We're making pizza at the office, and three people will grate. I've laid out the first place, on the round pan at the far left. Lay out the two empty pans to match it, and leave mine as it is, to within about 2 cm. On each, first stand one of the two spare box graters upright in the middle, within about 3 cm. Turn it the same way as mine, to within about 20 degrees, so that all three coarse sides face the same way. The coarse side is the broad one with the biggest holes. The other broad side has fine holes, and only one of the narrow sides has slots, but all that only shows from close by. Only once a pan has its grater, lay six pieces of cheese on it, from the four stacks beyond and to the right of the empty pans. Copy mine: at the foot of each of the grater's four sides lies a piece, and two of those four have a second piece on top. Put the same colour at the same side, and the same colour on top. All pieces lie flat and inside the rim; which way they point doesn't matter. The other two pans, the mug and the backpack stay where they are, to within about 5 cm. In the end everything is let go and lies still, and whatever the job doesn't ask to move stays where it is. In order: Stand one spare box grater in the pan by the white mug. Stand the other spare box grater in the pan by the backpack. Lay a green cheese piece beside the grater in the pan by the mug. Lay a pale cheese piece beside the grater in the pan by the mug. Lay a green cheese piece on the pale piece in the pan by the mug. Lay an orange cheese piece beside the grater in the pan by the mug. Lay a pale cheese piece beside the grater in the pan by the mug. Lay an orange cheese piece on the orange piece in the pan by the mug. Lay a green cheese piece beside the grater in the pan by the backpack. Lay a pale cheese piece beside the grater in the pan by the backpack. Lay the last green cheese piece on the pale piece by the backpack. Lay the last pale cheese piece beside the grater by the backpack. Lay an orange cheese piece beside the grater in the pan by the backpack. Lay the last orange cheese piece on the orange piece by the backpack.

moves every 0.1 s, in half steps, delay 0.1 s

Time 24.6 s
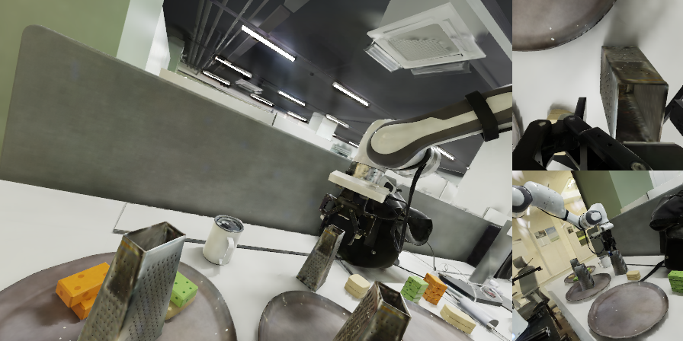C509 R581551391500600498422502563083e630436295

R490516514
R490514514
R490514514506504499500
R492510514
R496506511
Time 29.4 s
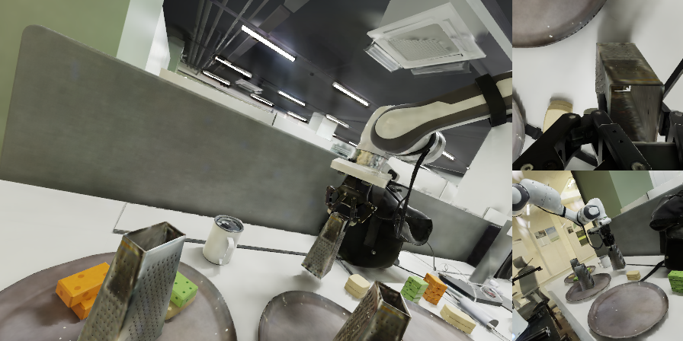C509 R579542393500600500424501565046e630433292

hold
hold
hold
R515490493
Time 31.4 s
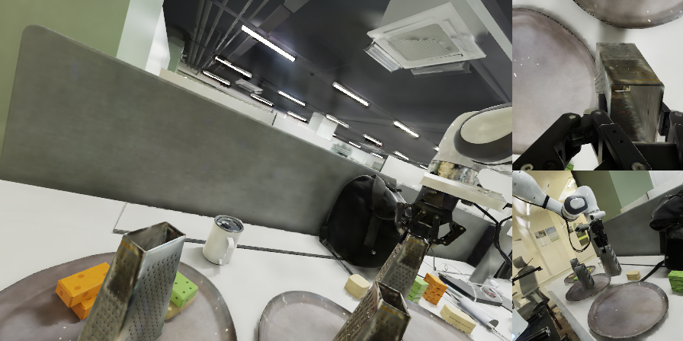C509 R621533373501600497416502554046e644413270

R585506478506490501490
R584508480506490501490
R584510482506488501490
R585514484506488501490
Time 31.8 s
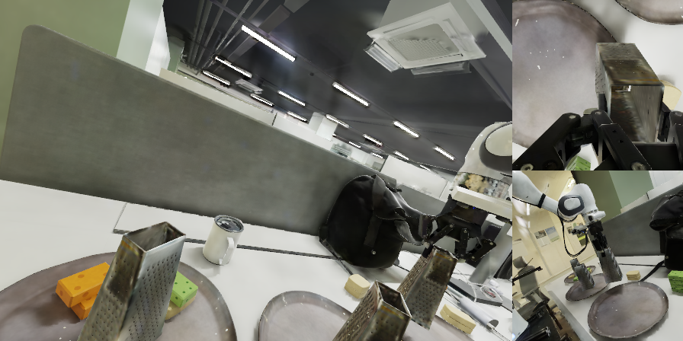C509 R635534368500600497414502551046e647410266

R585516486506488501490
R583518488506490501490
R584522490506490501490
R584526492506490501490
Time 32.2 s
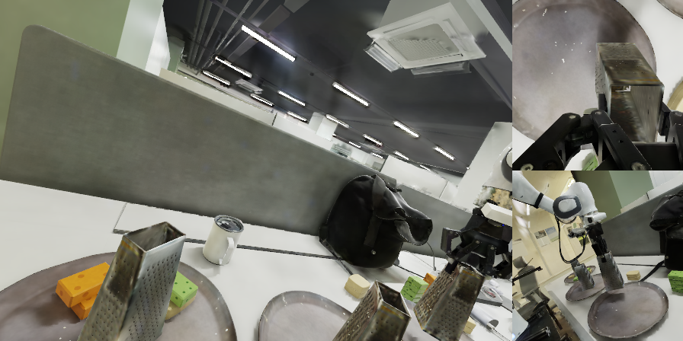C509 R649537363500600497411501546046e650409264

R582528493506488501490
R575532496506490501490
R562534503506492499490
R548534507506494499490
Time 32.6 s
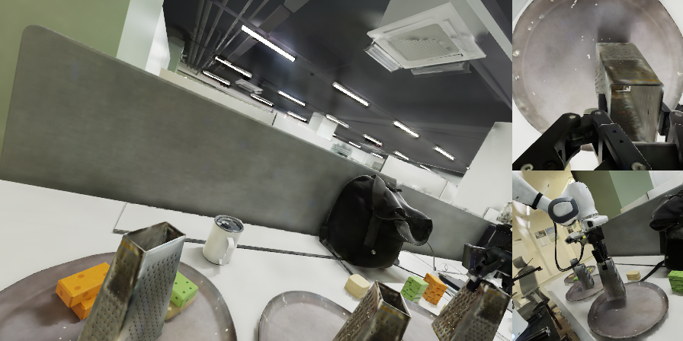C509 R662542359500600497410501543046e653409263

R537532513506496499490
R528530517506496499490
R518530521506496499490
R511530524506496499490
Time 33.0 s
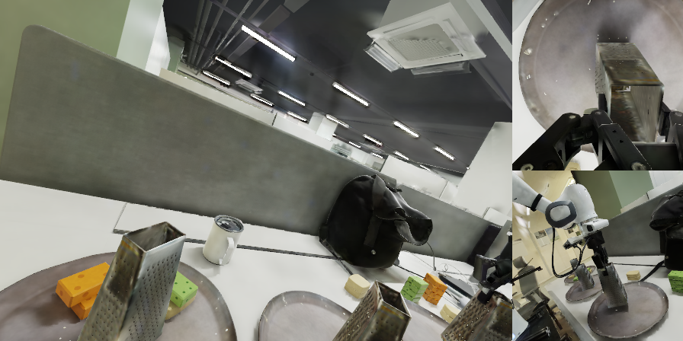C509 R668545357500600498409501542046e654410264

R505530526
R503532526
R503530526
R503530526
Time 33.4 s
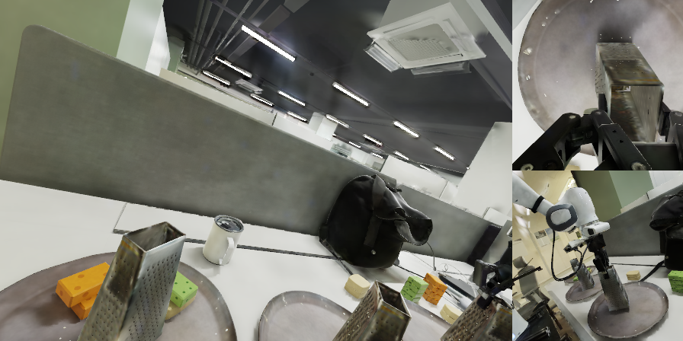C509 R669548357500600498409500541046e655410265

R505526526
R505520526
R505516526
R503512526
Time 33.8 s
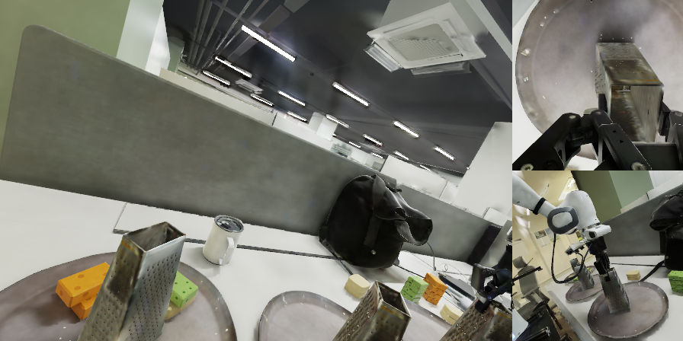C509 R669550357500600498409500541046e655411267

R503510526
R503508526
R503508526
R502508524
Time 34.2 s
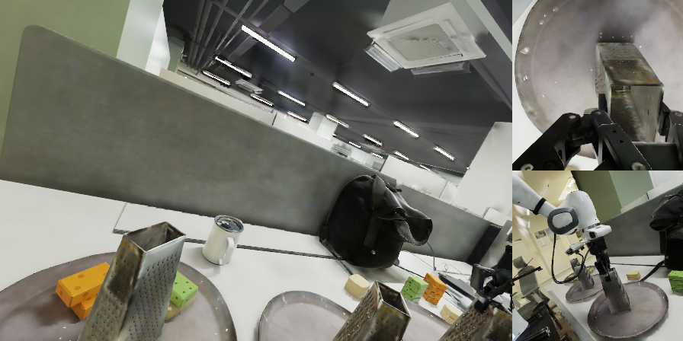C509 R669551357500600499409500541046e655411267

R502508520
R501504514
R500502510
R501500504
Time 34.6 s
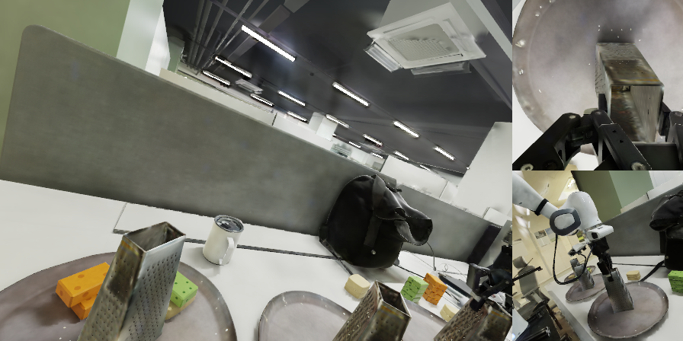C509 R669552360500600500409500541046e655412269

hold
hold
hold
R500500498498500500540
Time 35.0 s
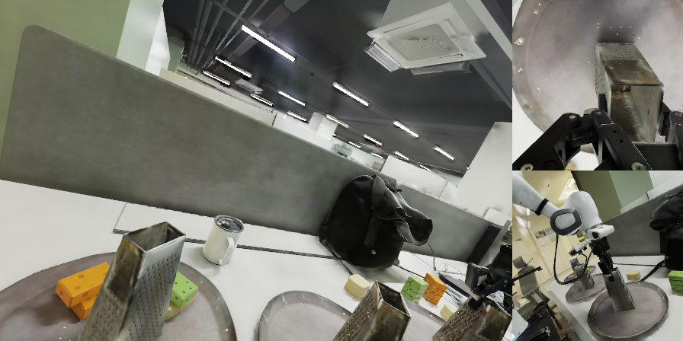C509 R669552361500600501409499541046e656412269

R500498498498500500540
R500498498498500500540
R501498496498500500531
R501482496498500500522
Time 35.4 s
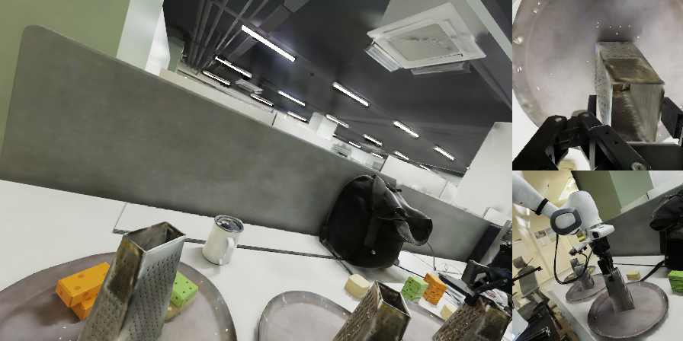C509 R669551361500600501409499540069e656412269

R501466494498500500512
R502432500
R503404504498498498500
R509400527502486498500
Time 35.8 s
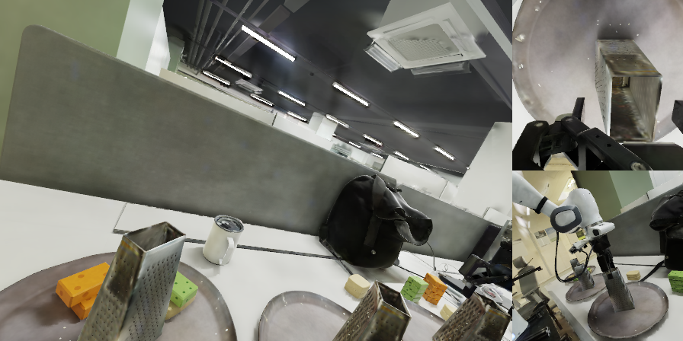C509 R670550362500600501409499540086e656412269

R515410546506476497500
R516436550507474497500
R519470559507470497500
R521498569507466497500
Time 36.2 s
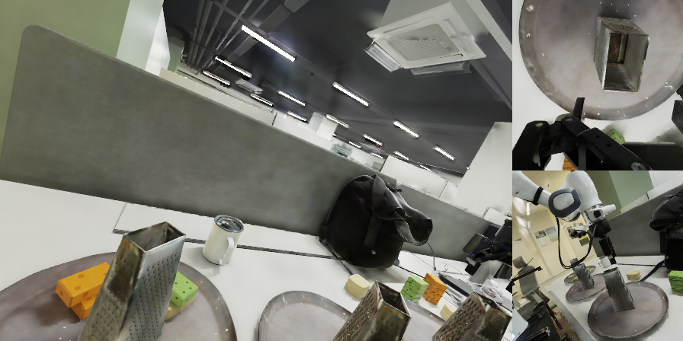C509 R672536369501600505405500531086e655410265

R518512566506468499500
R521530578508468499500
R523542587510466500500
R519540582512468500500
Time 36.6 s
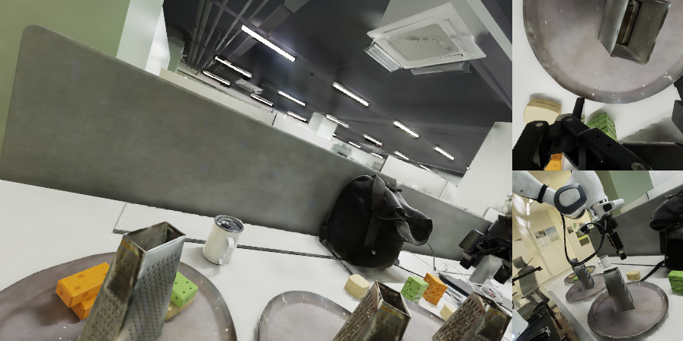C509 R675536378501600508401500515086e657413270

R520548586512466500500
R519550588514466501500
R515544581513470502500
R514548583515468503500
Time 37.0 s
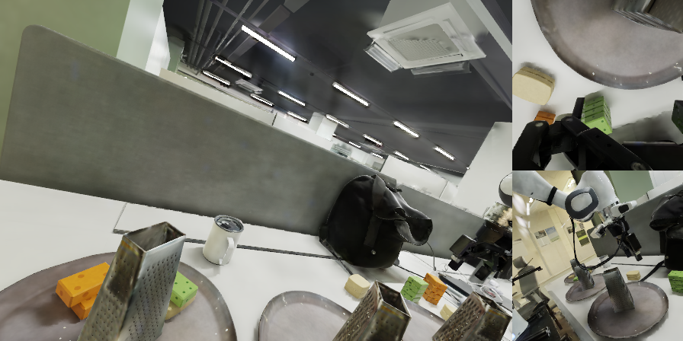C509 R678541387501599512400501499086e660418278

R514552587515466505500
R511546579513470506500
R512550583514468508500
R510554588516466507500
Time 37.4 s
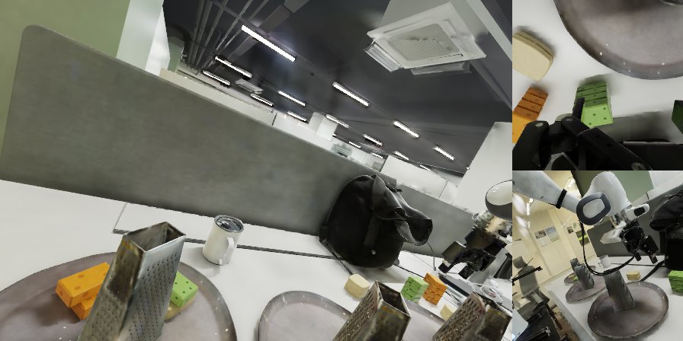C509 R682549398498598517402501480086e666425286

R507548582516470507500
R507548578514474508500
R505544572514476508500
R502538567512478508500
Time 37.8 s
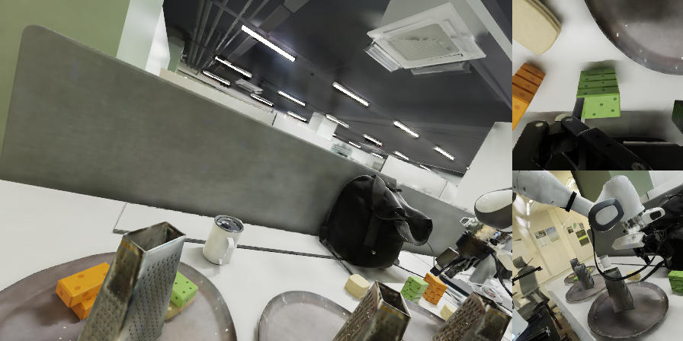C509 R684556406493597521406501465086e671434292

R501532561512482508500
R499524549509488506500
R496520542507492507500
R492518534505496505500
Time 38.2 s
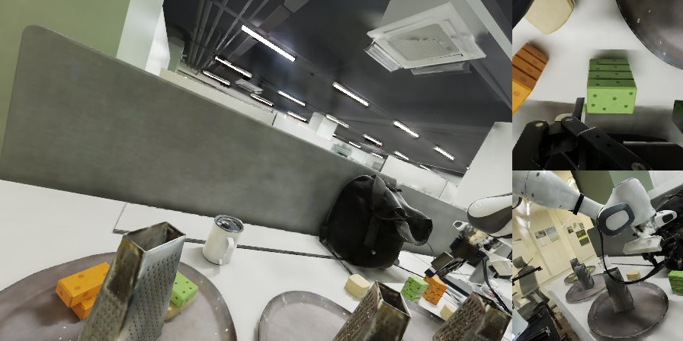C509 R686561413489597524410501456086e675441296

R489516530505496505500
R491516526503498506500
R490516524503498504500
R492516524
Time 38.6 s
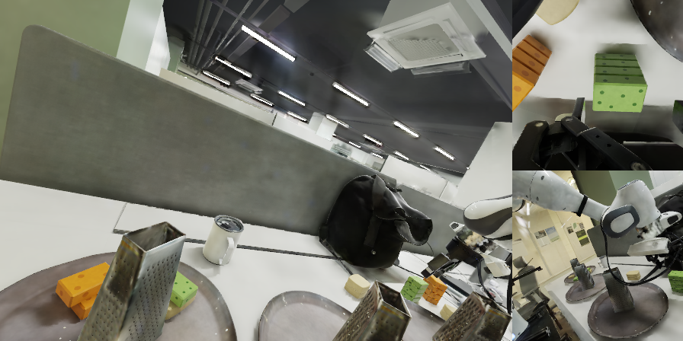C509 R687563416488596525411501455086e676444298

R492512520503498504500
R489508516
R486506513
R485502509
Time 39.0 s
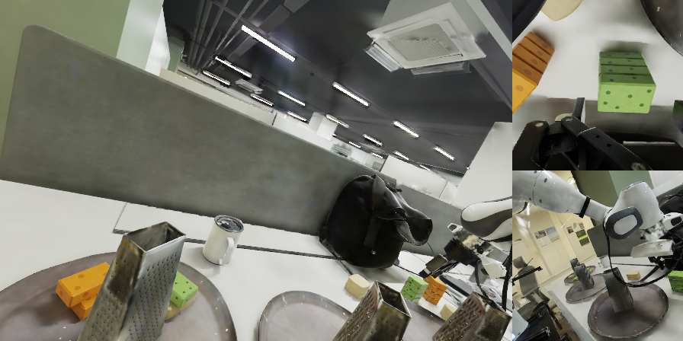C509 R687565418488596525411501454086e677446299

R487500508
R489500506
R491500504
R494502501
